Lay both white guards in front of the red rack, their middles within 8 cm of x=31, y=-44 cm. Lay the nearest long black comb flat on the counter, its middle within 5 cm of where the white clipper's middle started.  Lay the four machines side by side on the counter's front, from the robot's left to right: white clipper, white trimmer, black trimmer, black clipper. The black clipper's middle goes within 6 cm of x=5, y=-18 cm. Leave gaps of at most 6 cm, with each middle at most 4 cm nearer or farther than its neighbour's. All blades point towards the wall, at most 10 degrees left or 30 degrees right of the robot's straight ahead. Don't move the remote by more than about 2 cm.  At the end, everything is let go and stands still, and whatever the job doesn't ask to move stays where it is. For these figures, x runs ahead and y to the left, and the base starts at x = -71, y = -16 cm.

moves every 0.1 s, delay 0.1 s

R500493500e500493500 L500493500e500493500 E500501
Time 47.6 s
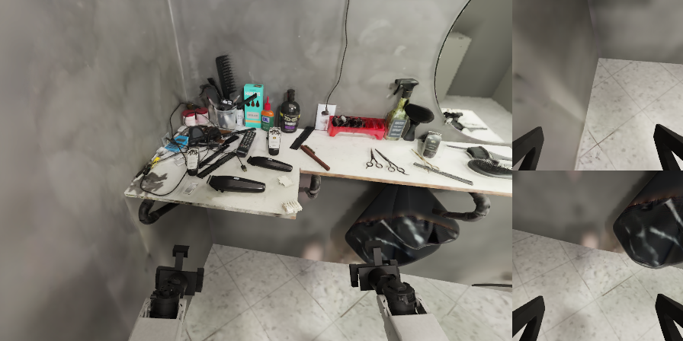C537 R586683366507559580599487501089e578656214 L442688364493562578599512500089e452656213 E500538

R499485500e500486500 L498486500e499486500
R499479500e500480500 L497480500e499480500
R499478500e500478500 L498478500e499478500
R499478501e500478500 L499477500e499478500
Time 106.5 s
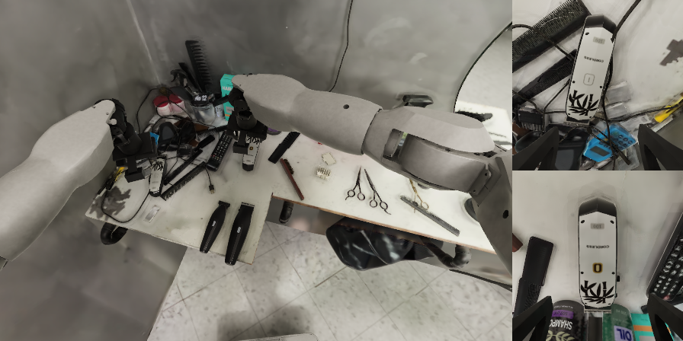C556 R494661387504599515402501519076e575591312 L414661364496599515404500471064e384604252 E495556

L497495503
L495491505
L497495502
L498498500
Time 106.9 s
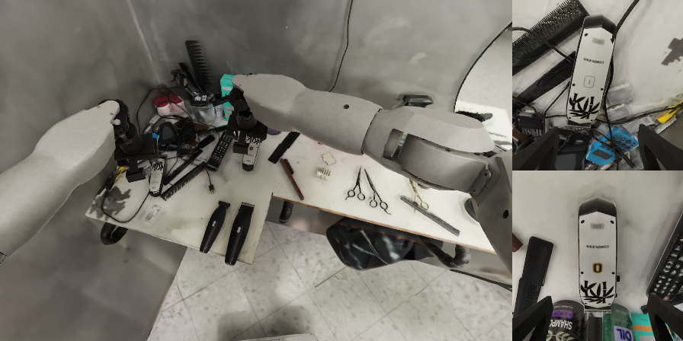C556 R494661387504599515402501519076e575591312 L414662365496599514404499473064e384601254 E495556

L498499499
L498499500
hold
hold
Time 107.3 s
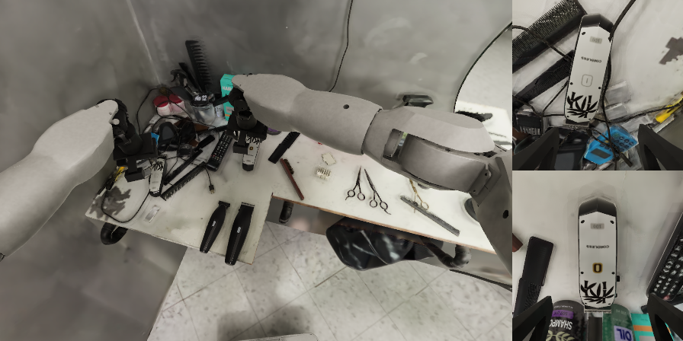C556 R494661387504599515402501519076e575591312 L414662365495599514404499473064e383601254 E495556

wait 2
R502509509501501501500 L504506505501506500500
R504519518501502501500 L507512509501513500500
R506530519 L505520512500516501500e491459523
R502538511500502499500 L503522518502519500500e495454529
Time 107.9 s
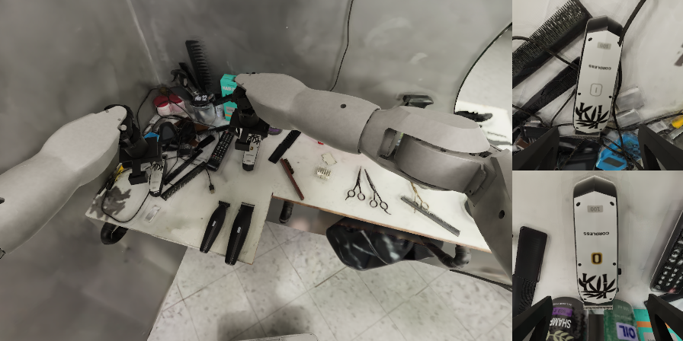C556 R496664393503599517402499521076e573592311 L417667365498599514402501482064e383598256 E495556

R498534501 L497523518502514501500e499463527
R496526496 L495525514502510501500e502472523
R497518497 L494523510501506502500e503480518
R499515499 L497516508501502502500
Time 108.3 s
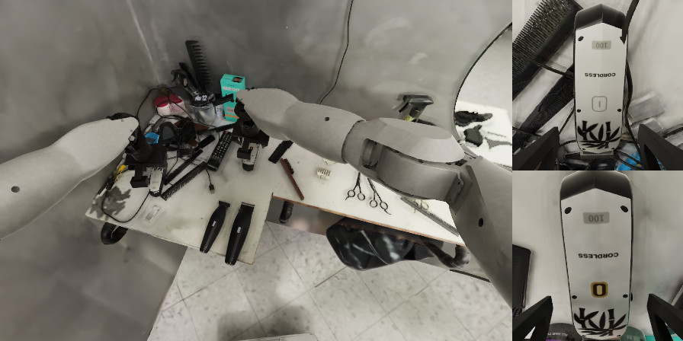C556 R496677394504599516402500522076e567596310 L416676368500599515400501495064e382589262 E495556

R500511500 L503506507
R500509499 L503504505
R499507497499499500460 L501505501500501500463e501494504
R499504497499499500460 L499502501500500500463e500492504
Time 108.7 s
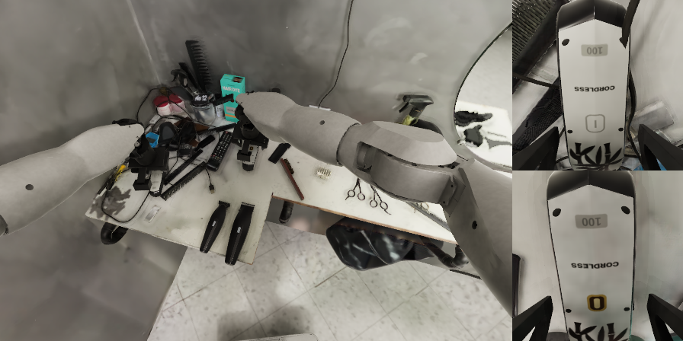C556 R496680395503599516402500522069e565597309 L417681369500599515400500496057e383588265 E495556

R499501499500500500472 L500498502501500500477
R499500499500500500485 L501495503501500500485
R498500499500500500485 L501498501500500501484
R498501499500500500485 L501498501500500500484
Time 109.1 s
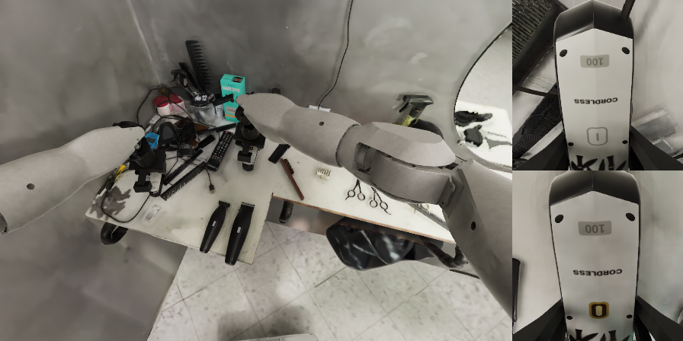C556 R496681394503599516402500522049e565597309 L416682369500599515400500496043e383587266 E495556

R498492494 L501488501
R498483489 L501479501
R499470487 L501464502
R502457492 L497455503
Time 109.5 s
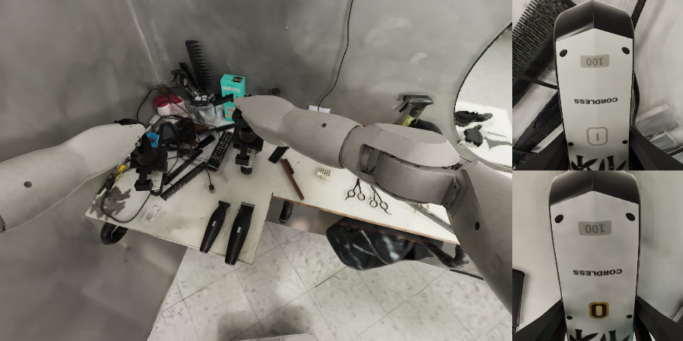C556 R494679389504599514402501520049e567597309 L418678369500599515400501496043e383585266 E495556

R504454498 L495457503
R502457501 L496464503
R502474502 L499481500e495485500
R501488502 L500493499e497489501
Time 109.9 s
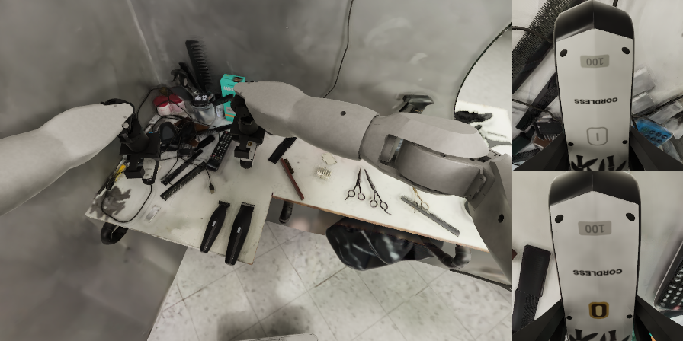C556 R495666387504599515402501521049e575593311 L417664370500599515400501496043e379580264 E495556

R501495502 L499496501
R500495502 L500496502
R500495502 L500498501
R500496502 L500498501
R500496501 L500498500
R500496501 L500498500
R500496501
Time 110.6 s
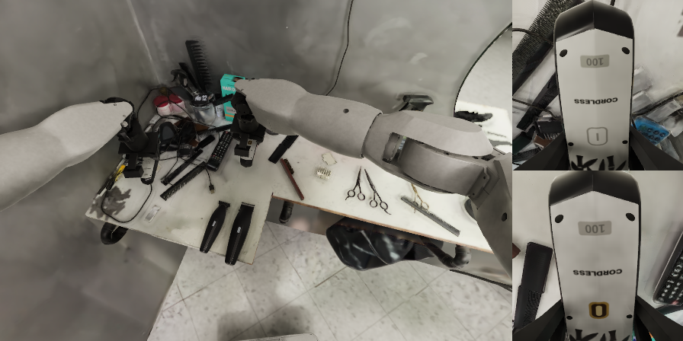C556 R495664387504599515402500521049e576593311 L417664369499599515400500496043e379578265 E495556

R500497501
hold
hold
hold
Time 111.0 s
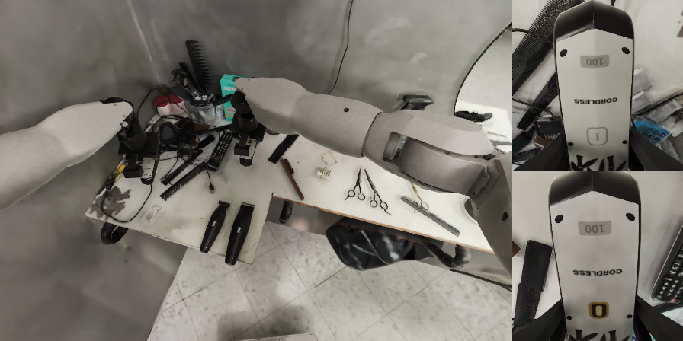C556 R495664387504599515402500521049e577592311 L417664369500599515400500496043e379577264 E495556

hold
R512500492 L510498489500503500490
R524499485 L519498478500506501490
R540501478500502500490 L532500463500509500490
R552503475499504499490 L539501453500511500490
R556504473499503499490 L542502447499512500490
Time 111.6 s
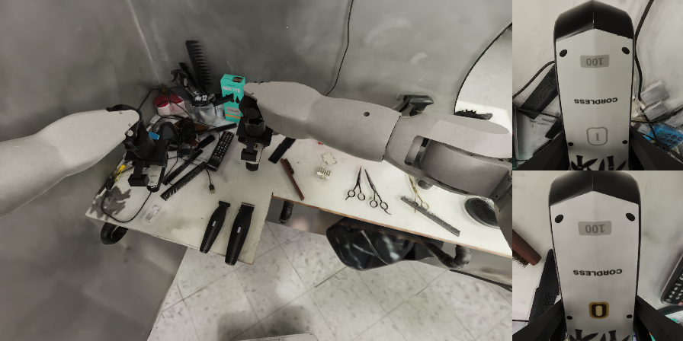C556 R502662380503599516402500522049e588593309 L427662360502599516400501505043e376577260 E495556

R552503472499502499490 L541502447499512501490
R548502471499502500490 L541502448500512501490
R548502471499502500490 L542502449500512500490
R548501470500502500490 L531512463499509500490
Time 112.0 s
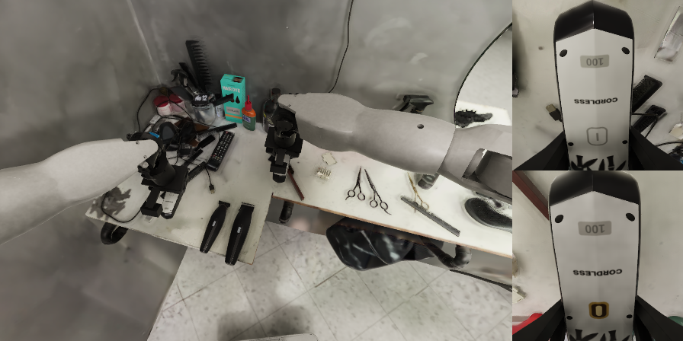C556 R522663370505599516403501525049e609593302 L444663339504599515402500522043e372577254 E495556

R548502470500502500490 L519522476499506501490
R549502472499502499490e545500471 L506532489e506521497
R548503473499503499490e542499470 L504536494e508523498
R535503478 L502535495
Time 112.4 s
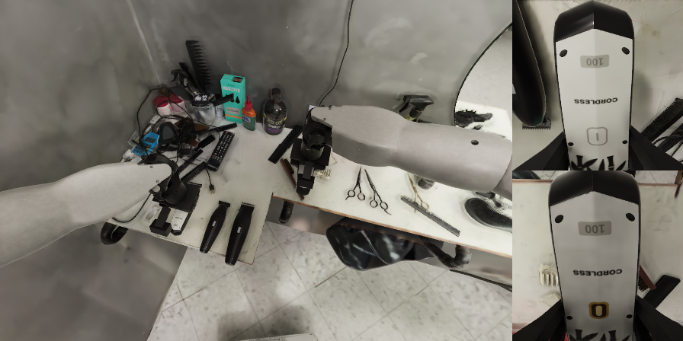C556 R539662359505599516404501527049e627591293 L450669332504599516404499528043e372581252 E495556

R524504482 L501528494
R511501493 L502517497
R501499497 L502510502
R497500498 L501505502501500500515
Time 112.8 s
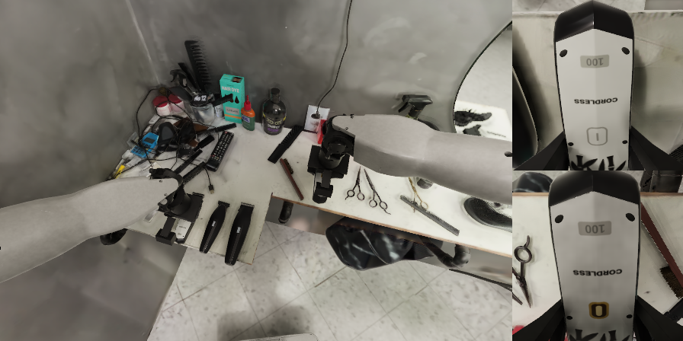C556 R549663353507599515404502529049e635591287 L450679330504599514404499529043e374586252 E495556

R497500498 L501504499500500500515
R498500498 L501502499500501500512
R498500499 L501502498
L500503497
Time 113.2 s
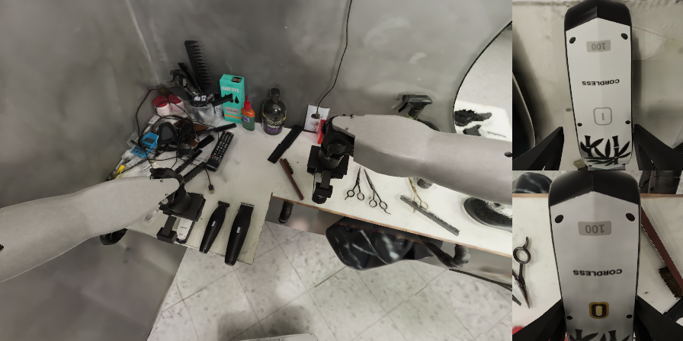C556 R549663353506599515404502529049e635591287 L450679331504599516404499529056e374586252 E495556

L500503497
L500501498
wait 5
L499486500
L498472501
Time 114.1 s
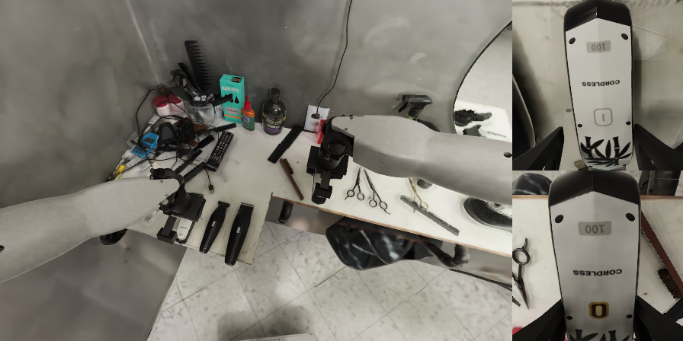C556 R548663353506599515404502528049e635591287 L450680331504599516404499529056e374586252 E495556

L481470508500509499492
L460472521501517499492
L439488526502519502495
L434497528502520502500
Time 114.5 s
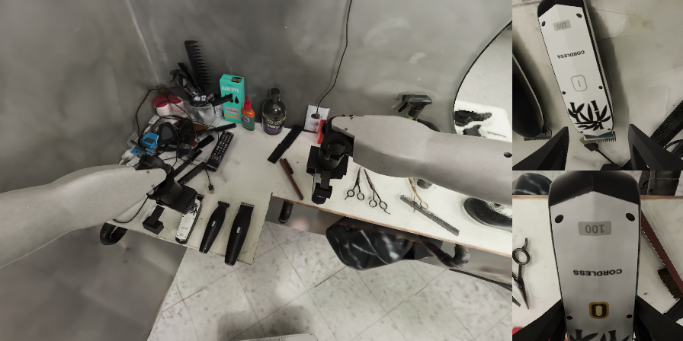C556 R548663353506599515404502528049e635591287 L444671334510598515411502545048e371580251 E495556

L443500525501521501500e494478500
L446500524500521501500e496484501
L454500519500516502500e498491500
L463498515500511502500
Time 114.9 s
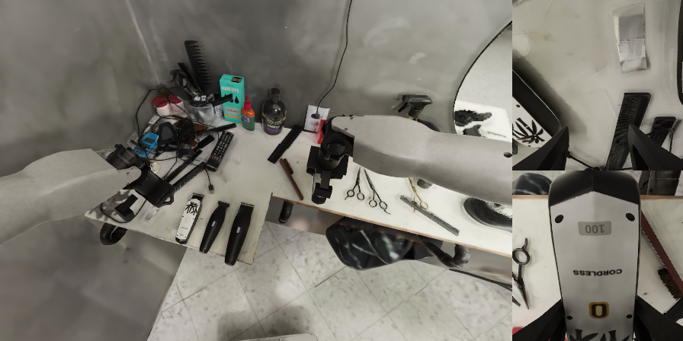C556 R548663353506599515404502528049e635591287 L429673340512598513422502563048e369574250 E495556

L476498510500506501500
L487497507501504500500
L495496505e500504497
L497497502e500505496
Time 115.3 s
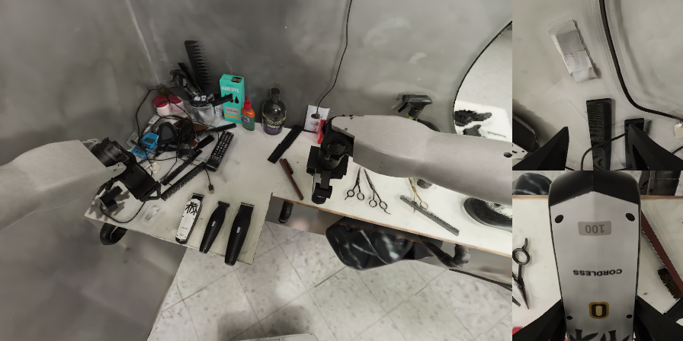C556 R548663353506599515404502528049e635591287 L421672345512598512429500571048e369573251 E495556

L498502497
L497504494
L498500499
L498499500
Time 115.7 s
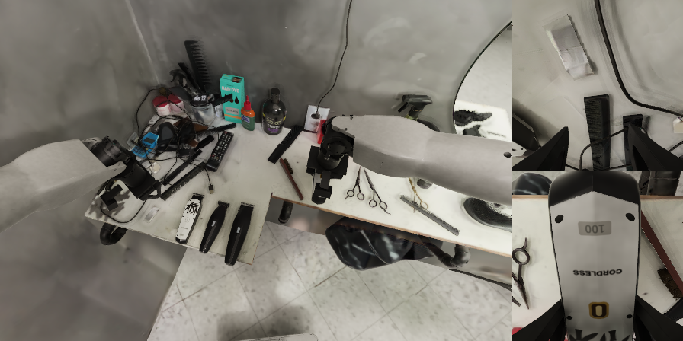C556 R548663353506599515404502528049e635591287 L421672345513598513430500571048e369574250 E495556

L498499499
L499498499
hold
hold
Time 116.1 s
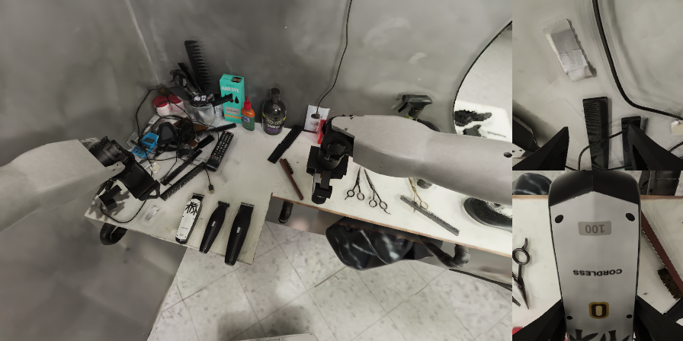C556 R548663353506599515404502528049e635591287 L420672345512598513429500571048e369574250 E495556

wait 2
L501502500
L502505501
L503505501500499500500
L503506501
L505507501
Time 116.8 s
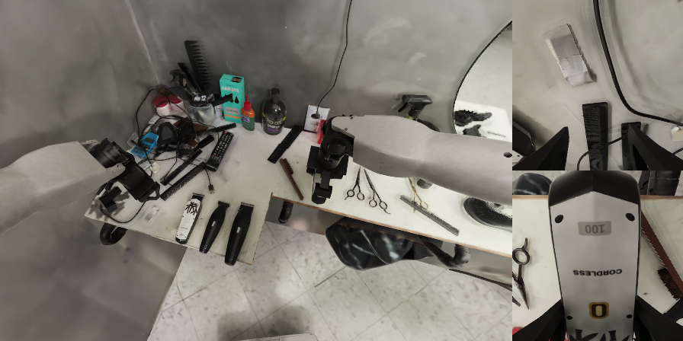C556 R548663353506599515404502528049e635591287 L420674345512599512428500570048e369574250 E495556

L505506502
L504505503
L504505503
L504505504e503507501
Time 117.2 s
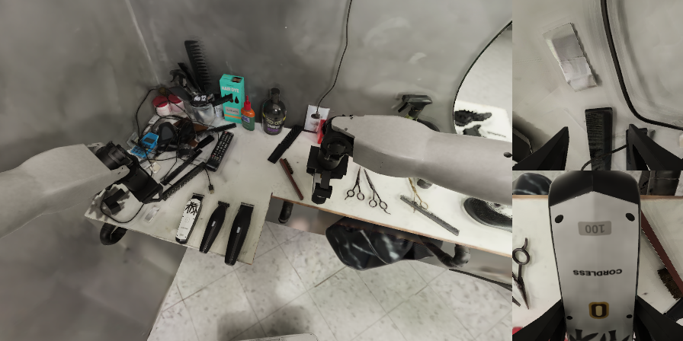C556 R548663353506599515404502528049e635591287 L421677345512599512428500569048e370576251 E495556

L505505504e503508501
L505508502
L504508500
L504506502
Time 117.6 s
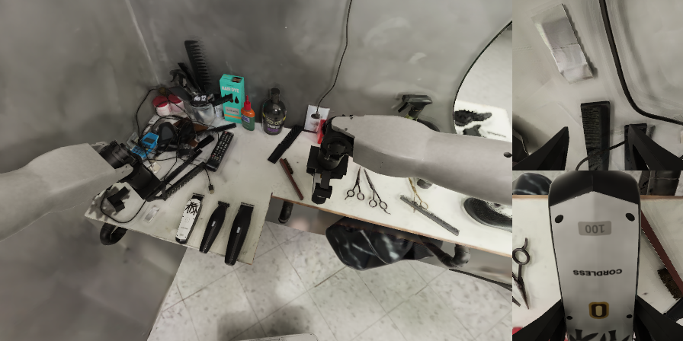C556 R548663353506599515404502528049e635591287 L423678347512598513428500569048e371578252 E495556

L504505504
L504504504
L506505504
L505505505
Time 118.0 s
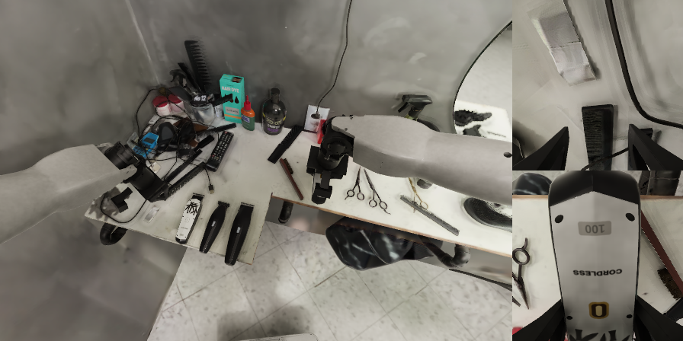C556 R548663353506599515404502528049e635591287 L424680348512599512428500569048e373580253 E495556

L504505505
L505504504
L505505504
L505505504
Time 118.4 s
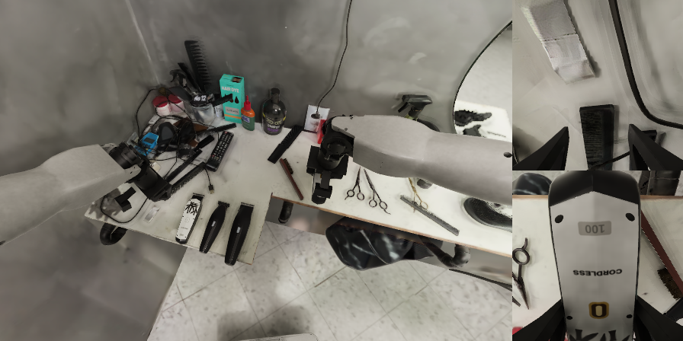C556 R548663353506599515404502528049e635591287 L425682349512599512428500569048e374581255 E495556

L505505504
L505505505
L505504504
L504505503
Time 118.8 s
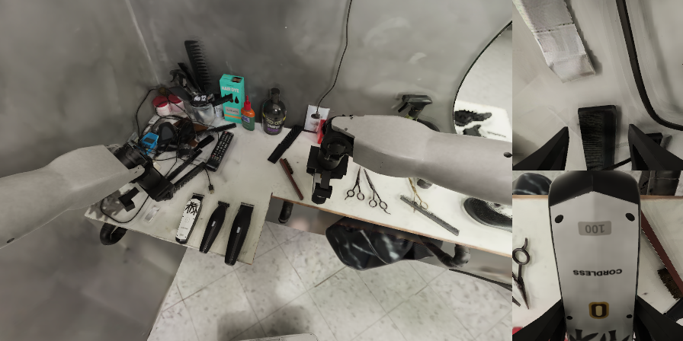C556 R548663353506599515404502528049e635591287 L426684350512599512428500569048e375582257 E495556

L503507502
L501505501
L501505500
L501507500
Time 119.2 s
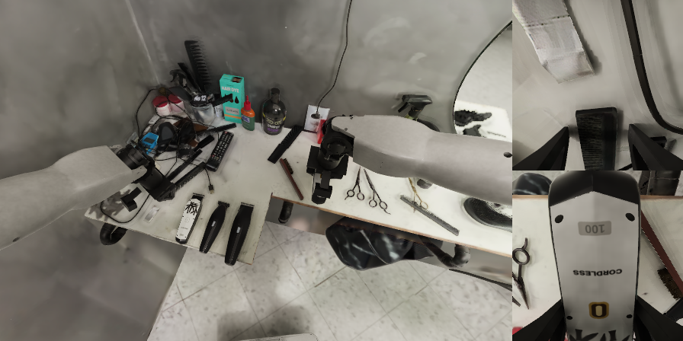C556 R548663353506599515404502528049e635591287 L427685351512598512428500569048e376583258 E495556

L500500500
L500500500
hold
hold
L500501500500500500475
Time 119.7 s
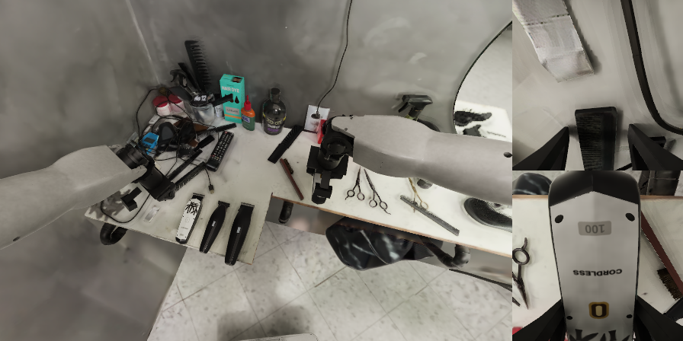C556 R548663353506599515404502528049e635591287 L427685351513598512428501569048e376583258 E495556

L500501500500500500475
L501500499500500500488
L502501498499500500494
L501501498499500500494
